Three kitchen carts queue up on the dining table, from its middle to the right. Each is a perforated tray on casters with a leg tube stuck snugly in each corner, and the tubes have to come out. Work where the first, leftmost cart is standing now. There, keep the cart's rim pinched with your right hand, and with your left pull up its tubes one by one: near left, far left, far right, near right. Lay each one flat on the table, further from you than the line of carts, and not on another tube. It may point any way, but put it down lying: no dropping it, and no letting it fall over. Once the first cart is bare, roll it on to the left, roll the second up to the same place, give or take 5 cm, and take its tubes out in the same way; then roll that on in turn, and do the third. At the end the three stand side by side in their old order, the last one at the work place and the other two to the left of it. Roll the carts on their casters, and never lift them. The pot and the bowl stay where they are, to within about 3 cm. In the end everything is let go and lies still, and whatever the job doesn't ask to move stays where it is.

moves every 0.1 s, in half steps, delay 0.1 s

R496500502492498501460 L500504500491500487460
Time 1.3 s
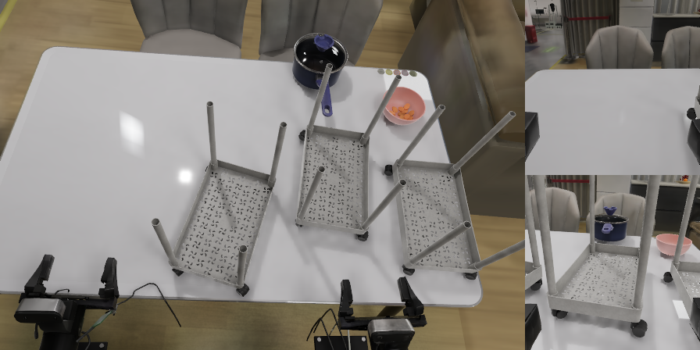C561 R574682297498511599599490503093 L432682307502507600600509497093

R492498505486496503460 L500508498482498475460
R488496507480494503460 L500510496477496461473
R489486509480494503474 L502500494479496455492
R487484511480494503487 L506484496485494451500
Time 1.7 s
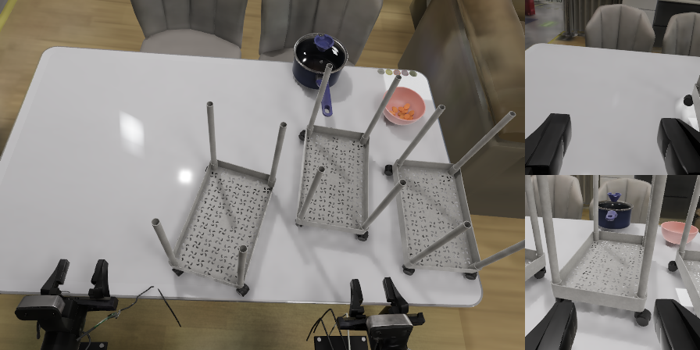C561 R573684297496519598599491506041 L432688306501519598600497499052

R487484513478494505500 L506478500487494451500
R485486515478494505500 L508476503489492451500
R485486515478494505500 L507474508491492448500
R483488517478494505500 L509472509491492448500
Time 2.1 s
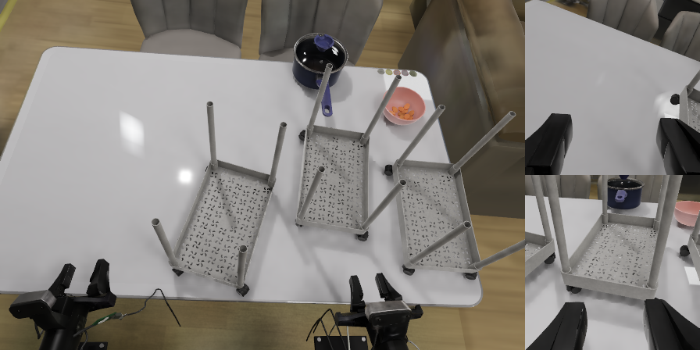C561 R571684299492532595599494510033 L434690305503529596596472506052

R483488517478494505500 L509468509491490448500
R481490519478496505500 L512466507491490448500
R479490521478496505500 L512464507489490451500
R475492524478496505500 L514464507489490451500
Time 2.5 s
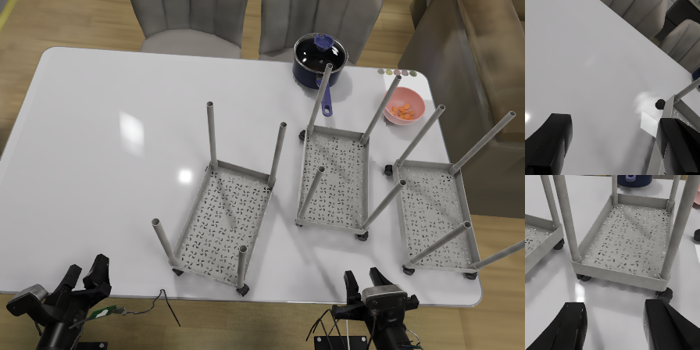C561 R568684301489544589599497514033 L436690306506537593584448515052

R475492524478496503500 L516464505489490451500
R476494526478498501500 L518464505489490451500
R476494526480500501500 L520464505487490451500
R474494528480500501500 L520464505487490451500
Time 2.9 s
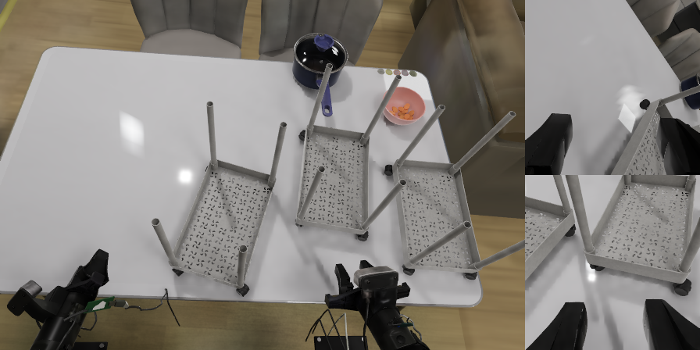C561 R563684304484555582598502517033 L438688306510543590567430526052

R474496530480502501500 L522464505487492451500
R472498530480502499500 L524466504487492451500
R470500530482502499500 L526466504485492451500
R470500530482504497500 L528464504485492451500
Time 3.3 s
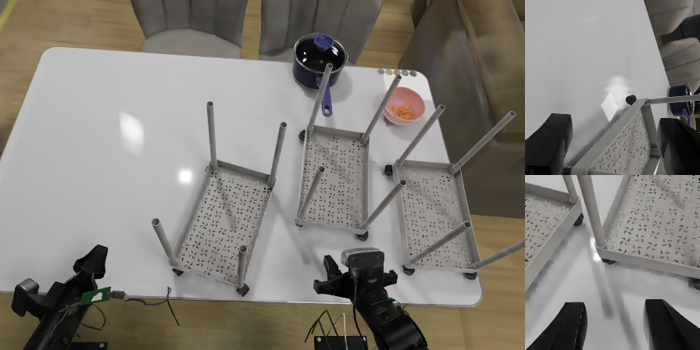C561 R558686309483565574598506517033 L441686306515549586545419538052

R470500532482504497500 L528464504485492451500
R470500532482506495500 L530464504485490451500
R470500532484506495500 L532464504483492451500
R470504532484508493500 L534462504483492451500
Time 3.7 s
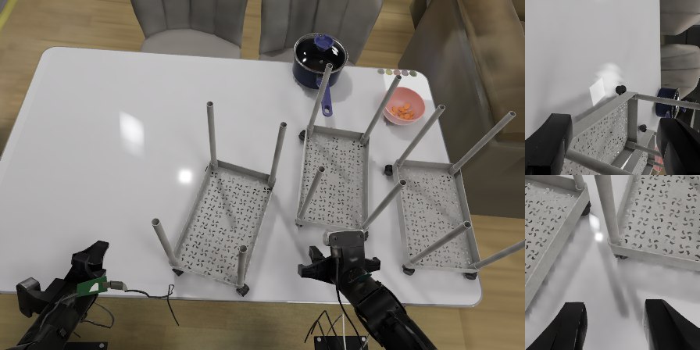C561 R551688314484574566599508515033 L445683306521553582522416549052

R470500532486510493500 L536462504483492449500
R470502532486512493500 L538462504481492449500
R472502532486512493500 L540462503481492449500
R474502532485514491500 L542460503481492449500
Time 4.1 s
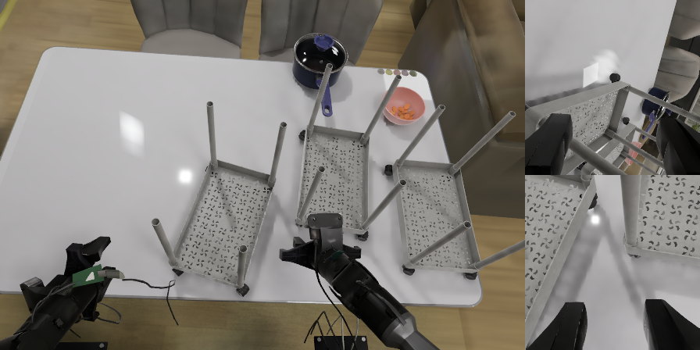C561 R544691319488581558599508510033 L448680307528556578498419559052

R474500532487514491500 L546458501479494447500
R476500532489516491500 L546458501477494447500
R478498531489516491500 L548456501477494447500
R480498531489518491500 L548454501477494447500
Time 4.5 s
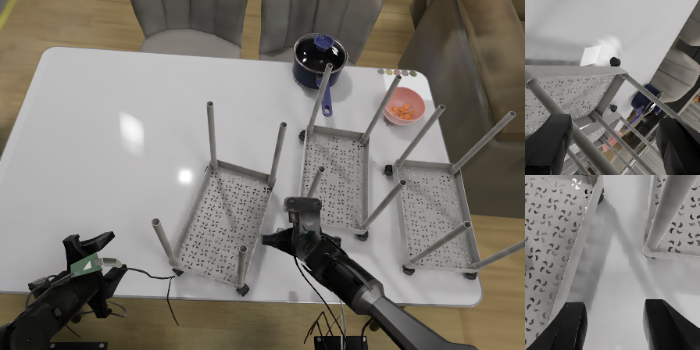C561 R536695324493586551600507502033 L453677308536558573475430567052

R482496531491518491500 L548454499476494445500
R486496531491520491500 L550452499474496446500
R488492531491522493500 L550450499474496446500
R490490531491522493500 L550448499472496446500
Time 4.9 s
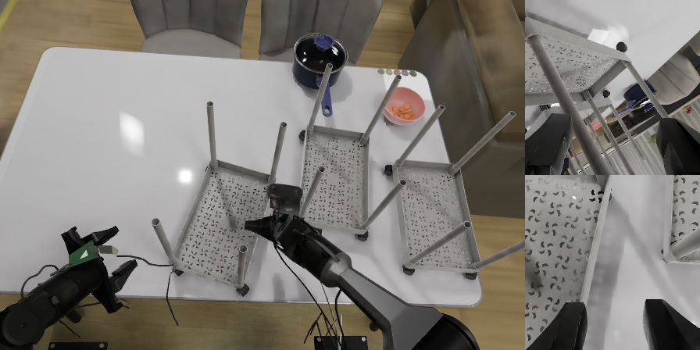C561 R529699330499590545600504494033 L457673310544558569455448573052

R494490528492522495500 L550448497473496448500
R503482516496516494500 L544454495481500459500
R507478514496516494500 L542456493481502461500
R509474515498516496500 L542456493481502461500
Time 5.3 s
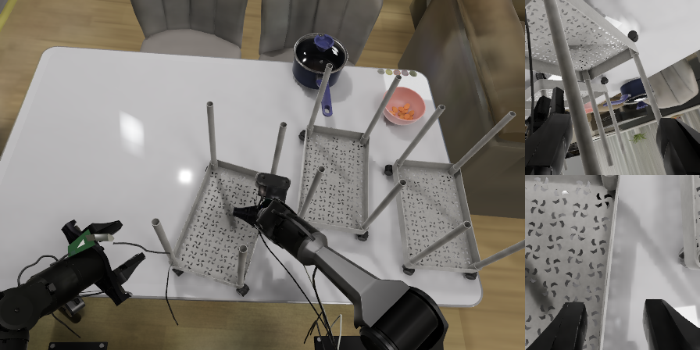C561 R525703335503592539599503485033 L460669311551557565442467574052

R511472515498514496500 L544456491481504461500
R516468507500512496500 L539458489488504469500
R520466505500512494500 L537460488490506473500
R522464507500512494500 L535460490490506473500
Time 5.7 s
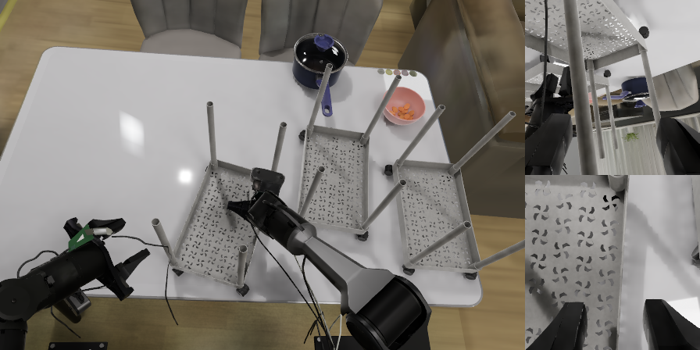C561 R522705338504593536598503480033 L461667312555556562436480574052

R523464509500512496500 L537460490490506471500
R521464509500512496500 L537458488488508471500
R521464509500514496500 L537458488488506471500
R524462504500512496500 L535460488490508475500
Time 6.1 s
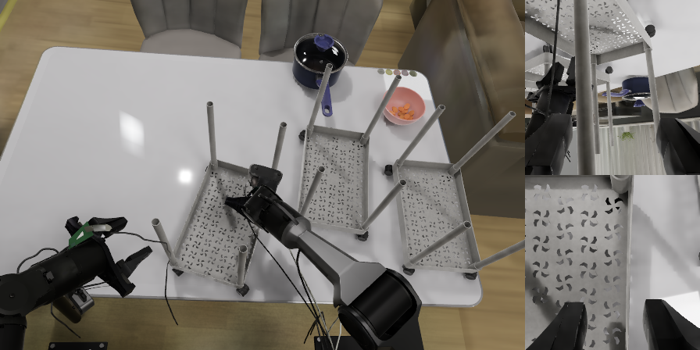C561 R520706340505594534597503477033 L462665313557555561434488574052

R526458500502508494500 L533464486495508478500
R528456496502506494500 L531464486497510482500
R530454496504506494500 L531466484499510482500
R530454494504506494500 L531466484499510482500
